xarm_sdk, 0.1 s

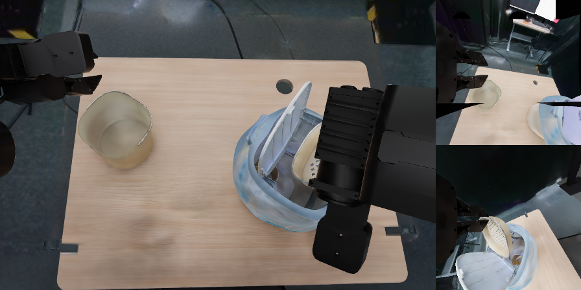R 335 -262 373, 30 -59 -75, 39 80 -46, 7. L 501 193 304, 56 -24 -79, -83 -15 -54, 28. Camera 162 4 838, 34 -6 -94, -2 -100 5
right.set_servo_cartesian([335.4, -262.2, 373.0, -148.4, 27.7, 169.9])
right.set_gripper_position(59)
left.set_servo_cartesian([500.5, 192.6, 303.6, -145.5, -16.1, -90.8])
left.set_gripper_position(223)

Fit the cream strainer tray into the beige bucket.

right.set_servo_cartesian([348.1, -276.7, 405.8, -152.3, 29.1, 168.6])
right.set_gripper_position(0)
left.set_servo_cartesian([499.5, 184.0, 311.1, -145.6, -13.1, -95.2])
left.set_gripper_position(218)
